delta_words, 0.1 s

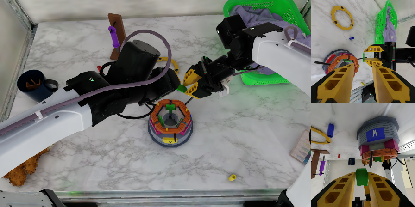R 66 561 332, -75 65 -13, 16 -2 -99, 25. L 9 506 310, 50 71 50, 76 -64 13, 36. Camera 696, -4 89 45, 100 5 0

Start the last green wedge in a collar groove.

R left 4 up 6 away 3 tipaway 1 tipleft 1 close 25 L right 0 open 1
